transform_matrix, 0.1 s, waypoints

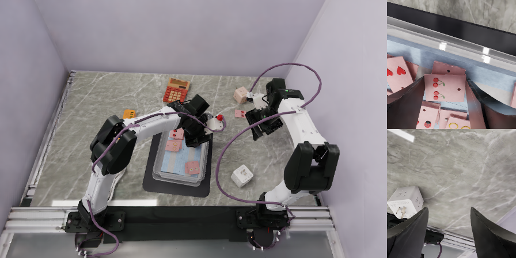R 292 -313 150, 21 11 -97, 44 -90 -1, 57. L 308 -63 79, 11 -48 -87, -99 -9 -8, 55. Camera -185 21 933, 53 -7 -84, -4 -100 7
right matrix: 0.874 0.437 0.211 0.292 0.423 -0.899 0.108 -0.313 0.237 -0.006 -0.972 0.150; gripper: 0.057
left matrix: 0.038 -0.993 0.111 0.308 -0.874 -0.087 -0.478 -0.063 0.484 -0.079 -0.871 0.079; gripper: 0.055

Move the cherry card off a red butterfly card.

right matrix: 0.872 0.439 0.214 0.292 0.426 -0.898 0.110 -0.313 0.241 -0.005 -0.971 0.151; gripper: 0.056
left matrix: 0.015 -0.987 0.163 0.308 -0.838 -0.101 -0.536 -0.063 0.545 -0.128 -0.828 0.119; gripper: 0.050
